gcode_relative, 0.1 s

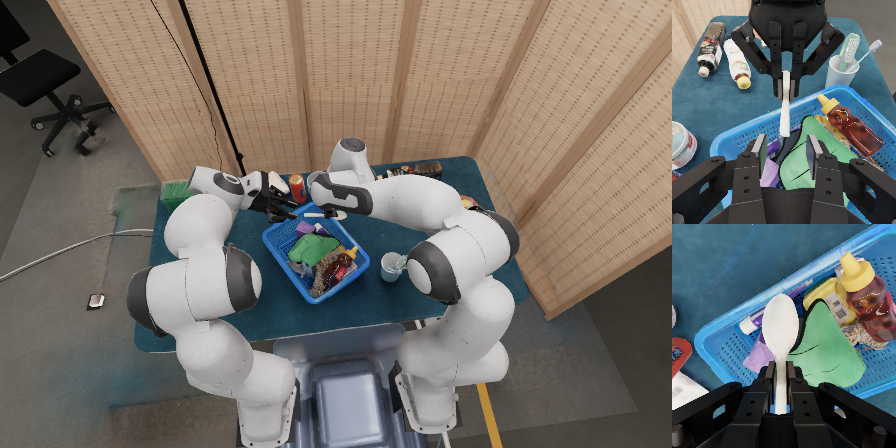R 514 18 224, -1 24 -97, -100 -4 0, 9. L 507 134 265, 4 -77 -64, -100 -5 0, 35. Camera -166 21 1248, 53 -2 -85, -8 -100 -2

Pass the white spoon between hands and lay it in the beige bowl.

T1 G91 G1 X0.0 Y0.0 Z0.0 A0.0 B0.0 C0.0 S0.0
T2 G91 G1 X0.0 Y0.0 Z0.0 A0.0 B0.0 C0.0 S35.3
